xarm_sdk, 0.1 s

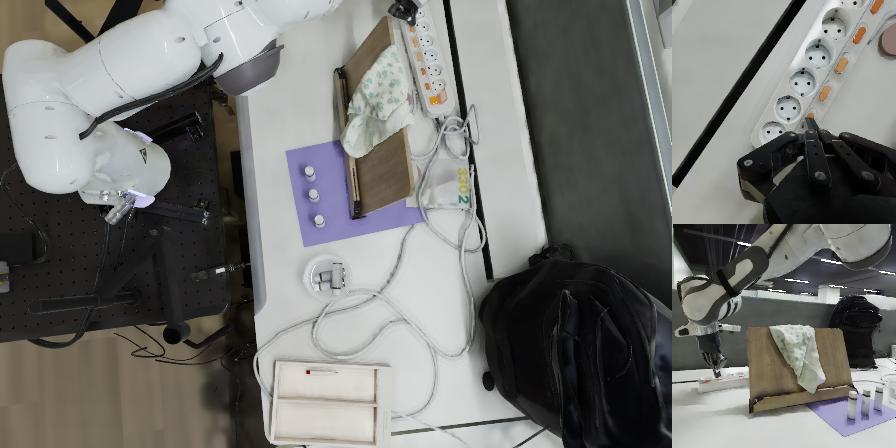R 706 308 63, 17 -21 -96, -82 -57 -3, 0. Camera 435 -314 1084, 1 12 -99, 99 -12 0
arm.set_servo_cartesian([706.2, 308.0, 63.4, -178.5, -15.8, -55.7])
arm.set_gripper_position(0)

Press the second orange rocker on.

arm.set_servo_cartesian([706.0, 309.8, 40.9, -178.7, -15.9, -54.7])
arm.set_gripper_position(1)
